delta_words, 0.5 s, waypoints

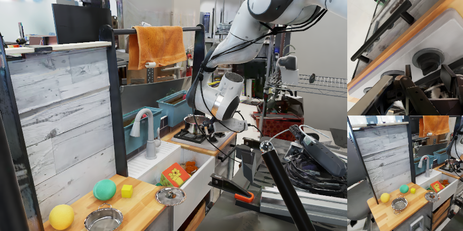R 186 486 1143, -9 87 48, -98 1 -20, 47. Camera 638, 0 32 95, 100 0 0

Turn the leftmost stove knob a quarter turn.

R left 7 down 12 away 4 tipnear 1 tipleft 1 open 1
